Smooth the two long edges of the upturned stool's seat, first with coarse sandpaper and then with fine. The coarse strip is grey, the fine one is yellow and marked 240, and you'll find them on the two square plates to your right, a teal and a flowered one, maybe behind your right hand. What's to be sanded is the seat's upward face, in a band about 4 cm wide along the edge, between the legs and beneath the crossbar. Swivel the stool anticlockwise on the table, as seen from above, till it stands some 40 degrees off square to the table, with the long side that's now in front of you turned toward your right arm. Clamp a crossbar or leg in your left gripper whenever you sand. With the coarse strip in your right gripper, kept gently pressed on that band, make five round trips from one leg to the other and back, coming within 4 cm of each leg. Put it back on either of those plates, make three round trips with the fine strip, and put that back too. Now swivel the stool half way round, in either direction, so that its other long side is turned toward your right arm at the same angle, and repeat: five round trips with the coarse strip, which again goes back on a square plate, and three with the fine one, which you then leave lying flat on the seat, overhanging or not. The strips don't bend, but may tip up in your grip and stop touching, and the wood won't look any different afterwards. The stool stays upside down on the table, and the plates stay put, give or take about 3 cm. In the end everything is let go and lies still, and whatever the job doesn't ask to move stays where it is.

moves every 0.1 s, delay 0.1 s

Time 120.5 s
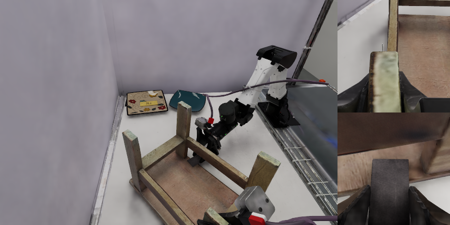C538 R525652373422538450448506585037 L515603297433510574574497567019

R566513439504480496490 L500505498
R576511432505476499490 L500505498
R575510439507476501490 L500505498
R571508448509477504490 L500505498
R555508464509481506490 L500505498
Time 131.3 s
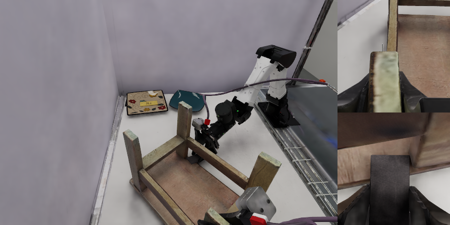C538 R524654376424544453449504586037 L516603297434510574574497567019

R494488492500498503490 L500503500
R494489496 L500503500
R493489496 L500503500
R493489496 L500503499
R494490496 L500503499
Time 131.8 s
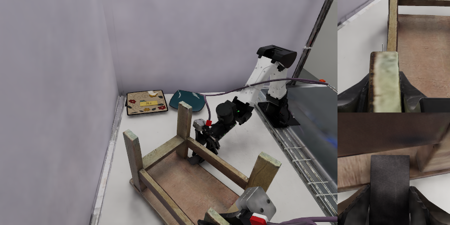C538 R524653374424544451447502585037 L516603297434510574574497567019

R496493498 L500503499
R499497500 L500503500
L500503500
L500503499
R499498500 L500503499
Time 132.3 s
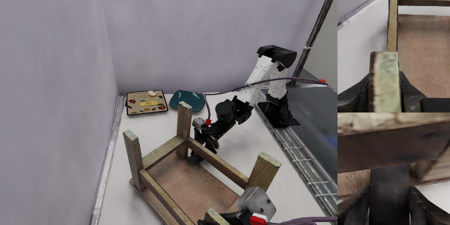C538 R523652373424543451447502585037 L516603297434510574574497567019

R499497500 L500503500
R499498500 L500503500
R499498500 L500503500
R499498500 L500503499
R499498500 L500503500
R499498500 L500503500
R503506504500502496490 L500503499
R508514508501503491490 L500503500
R510518510501503489490 L500503500
R511520510502503488490 L500503500
R514513499501501492490 L500503500
R517510491500498494490 L500503499
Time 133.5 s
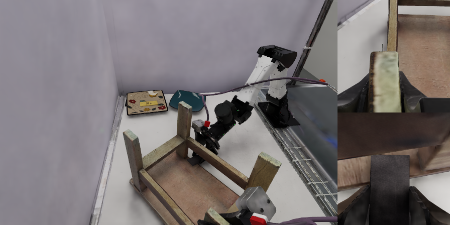C538 R524654374426548452447504585037 L516603297434510574574497567019

R531509472500493495490 L500503500
R545508454500488496490 L500503500
R563507436501481497490 L500503499
R573506429502478499490 L500503499
R573506437504477501490 L500503499
